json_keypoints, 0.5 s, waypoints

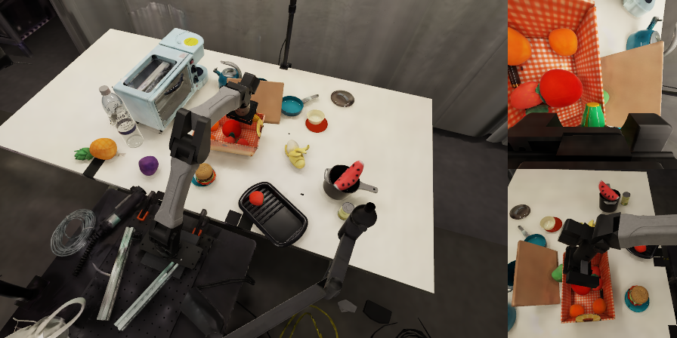R 573 -70 105, 45 20 -87, 89 0 46, 39. Camera -144 -339 918, 51 19 -84, 34 -94 0
{"arm": {"points": [519.0, -93.9, 209.3, 547.1, -69.5, 91.5, 599.2, -69.6, 118.6]}}

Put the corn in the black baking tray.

{"arm": {"points": [507.3, -92.7, 269.1, 536.0, -68.2, 152.2, 583.4, -68.3, 175.8]}}
